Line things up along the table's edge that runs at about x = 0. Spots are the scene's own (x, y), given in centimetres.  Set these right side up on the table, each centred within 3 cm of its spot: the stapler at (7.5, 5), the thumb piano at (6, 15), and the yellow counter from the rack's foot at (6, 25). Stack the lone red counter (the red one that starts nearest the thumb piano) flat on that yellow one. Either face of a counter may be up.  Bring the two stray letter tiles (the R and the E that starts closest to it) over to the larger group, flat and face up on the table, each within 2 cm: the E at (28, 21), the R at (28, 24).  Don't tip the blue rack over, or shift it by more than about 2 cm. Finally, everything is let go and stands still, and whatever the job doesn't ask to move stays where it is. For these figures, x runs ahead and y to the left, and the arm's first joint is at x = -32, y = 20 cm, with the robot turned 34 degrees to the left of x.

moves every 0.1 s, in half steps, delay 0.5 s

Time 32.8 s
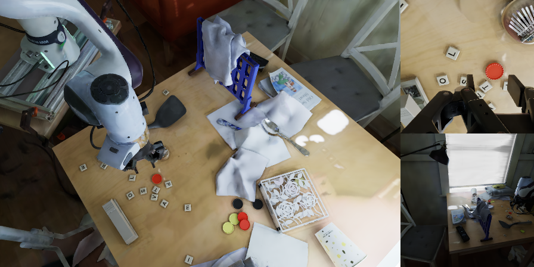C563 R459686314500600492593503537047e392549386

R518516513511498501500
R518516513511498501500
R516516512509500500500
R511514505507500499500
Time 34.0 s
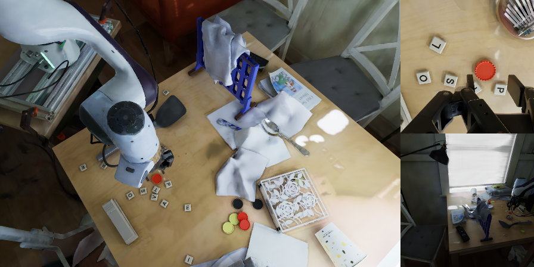C563 R465693312499600501590500544047e396558379

R496496503
R496496503
R496496503
R496496503
R496496503
R496496503
R496496503
R496498503
R498498504
R497500505
R498500504
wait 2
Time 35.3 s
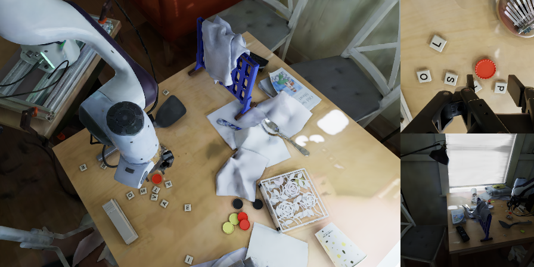C563 R465692312499600501590500543047e396558379

hold
hold
R500514500
R499526502
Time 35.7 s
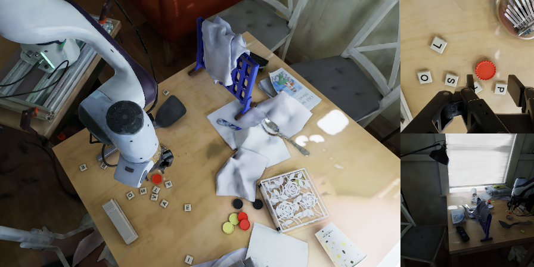C563 R464692312499600501590500544047e395557379

R501540503
R503550499
R506552492
R509552486
R510546485
R511540483
R511534481
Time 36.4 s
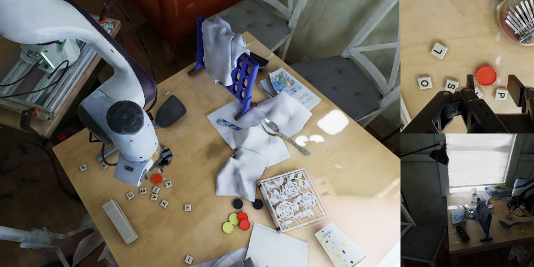C563 R463694314498600502590501544047e395558379

R511530481494500499500
R512528479494500499500
R512526479494500499500
R512526479494500499500
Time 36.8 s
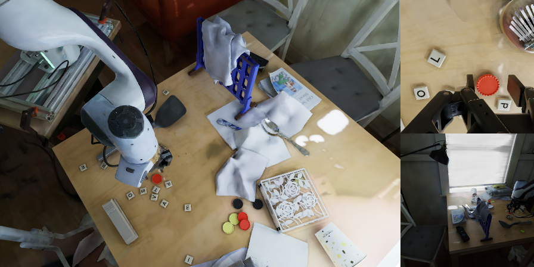C563 R463698315499600503590500543047e396559377

R512526479494500499500
R512526479494500499500
R513524477494500499500
R513522477494500499500
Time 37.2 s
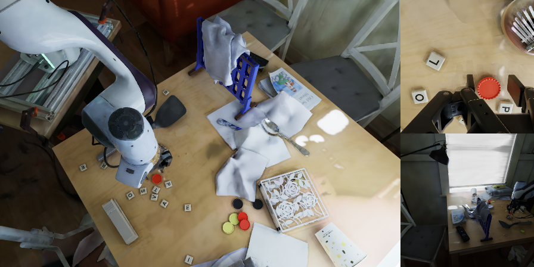C563 R462700316499600504590499543047e396560377

R513522477494500499500
R511520481494500499500
R510516485
R507508490
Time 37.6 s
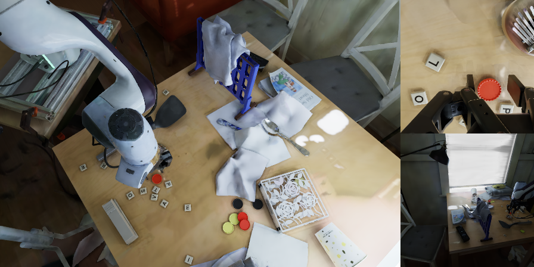C563 R462701316499600504590499543047e396561377

R503502495
R501498498
hold
hold
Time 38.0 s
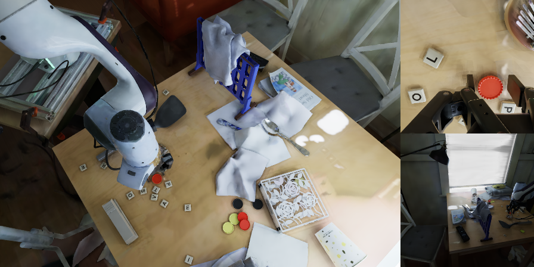C563 R464703314500600501590500544047e397562376

R499498502
R497498501
R497498501
R497498501
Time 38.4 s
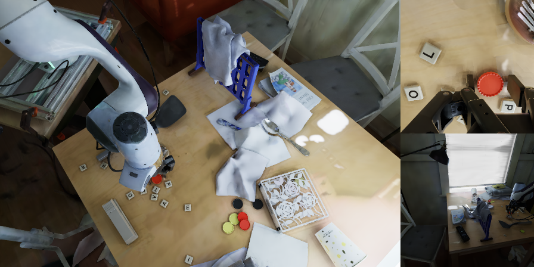C563 R464704313500600500590500543047e398563375

R499498502
R497498501
R497498501
R499498502
R499498502
R497498501
R497498501
R499498502
R499498502
R499498502
R499498502502500501460
R499498502502500501460
R496498503502500501460
R496500503501500503465
R496500505501500503469
R496500505501500503469
R496500505501500503469
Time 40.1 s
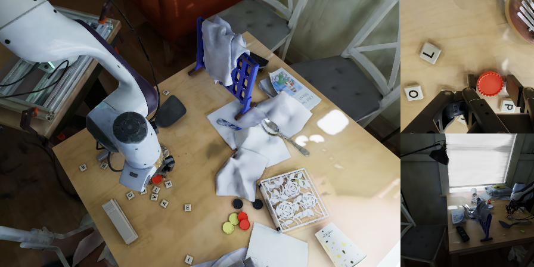C563 R465704313500600500590500543040e398563375

R496500503
hold
hold
hold
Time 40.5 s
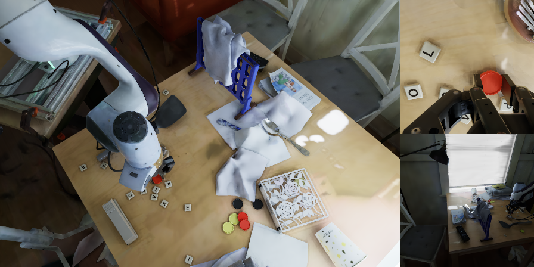C563 R465703313500600500590500543031e398563375

R500484500
R500466500
R503454499
R505444498
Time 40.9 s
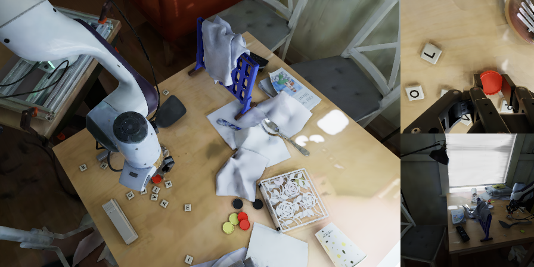C563 R464703313499600501590500543031e398563375

R506454501
R507470503
R506484505
R505492507
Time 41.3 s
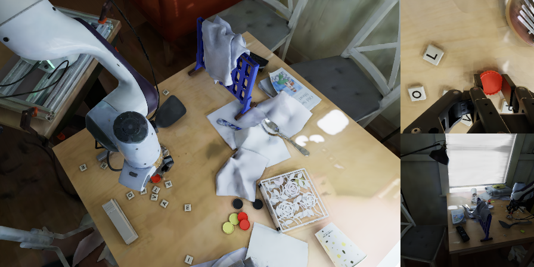C563 R463702313498600501590502543031e398562376

R507494508
R507494508
R505494507
R504494506
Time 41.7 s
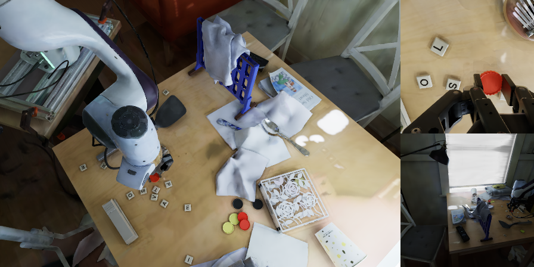C563 R463697312497600500590503543031e397560378

R503494504
R501496503
hold
hold
hold
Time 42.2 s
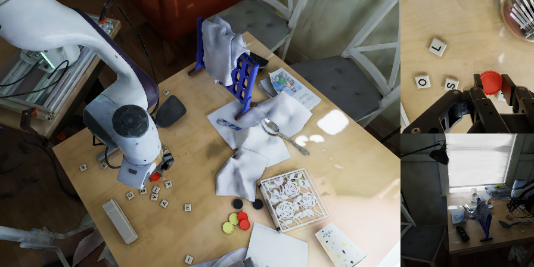C563 R464697313497600500590502544031e397560378

R504502497
R504502497
hold
hold
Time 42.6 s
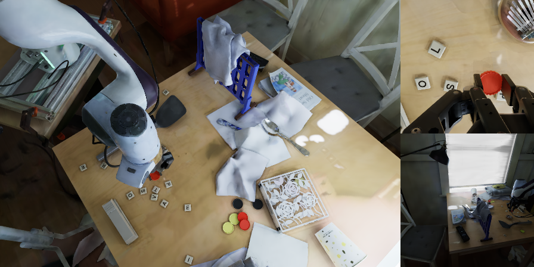C563 R464696313498600501590501543031e397559378

hold
hold
R497482505
R492460512
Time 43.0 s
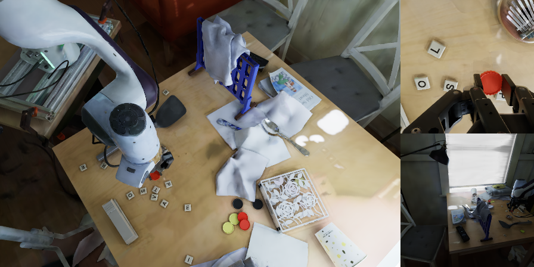C563 R464696313499600501590501543031e396559378

R468456556
R441458598500498500490
R417470638
R404478660499496502490
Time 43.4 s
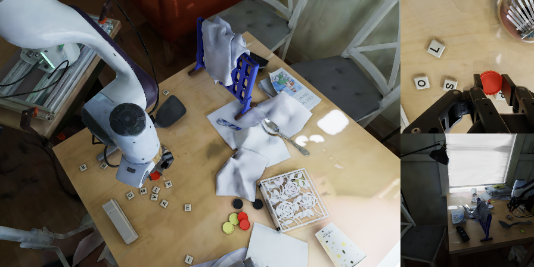C563 R464696313499600501590501543031e396558379

R396482668
R395482669
R398480664497500501490
R401480659
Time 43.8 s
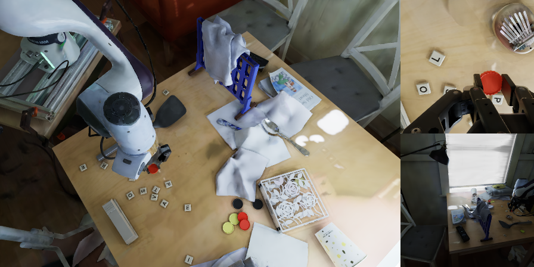C563 R461692322500600501590499544031e393552384

R412484635
R424490614
R451502569
R474514534
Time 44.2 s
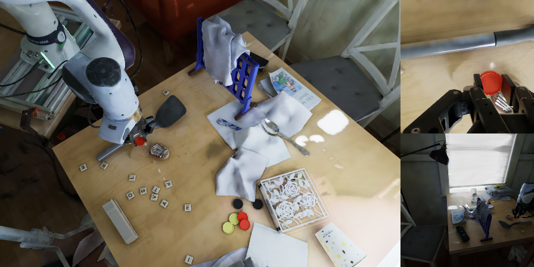C563 R447692347500600503588499547031e388541395

R494512508
R505506494
R512502490
R513502491
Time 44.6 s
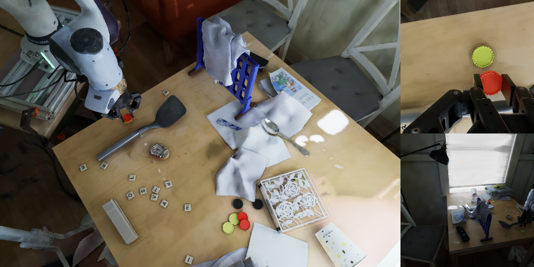C563 R436693364499600503588499547031e384536405

R513502491
R513502491
R512502493
R512502493
